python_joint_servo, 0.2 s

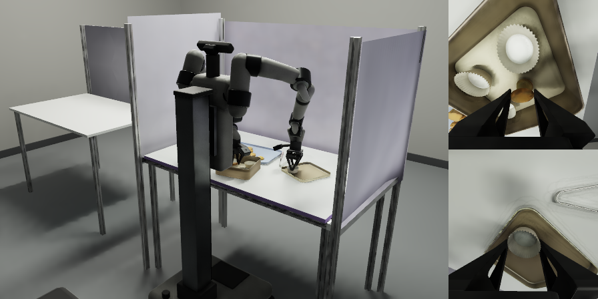R joints -74 36 -110 -82 14 15 -47, 390 -214 26, -19 -5 -98, 93 29 -20, 55. L joints -60 23 -108 -121 35 68 -1, 217 22 44, 0 1 -100, -95 31 0, 41. Torso joints 640. Base. Camera -1312 -1148 819, 73 59 -34, 63 -78 0
right.servo_j([-1.296, 0.632, -1.913, -1.438, 0.251, 0.261, -0.820])
right.gripper.move(0.055)
left.servo_j([-1.048, 0.399, -1.890, -2.107, 0.610, 1.185, -0.022])
left.gripper.move(0.041)
torso.move(0.640)
base.move(0.000, 0.000, 0.000)

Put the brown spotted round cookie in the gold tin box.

right.gripper.move(0.054)
left.servo_j([-1.037, 0.395, -1.895, -2.095, 0.606, 1.182, -0.021])
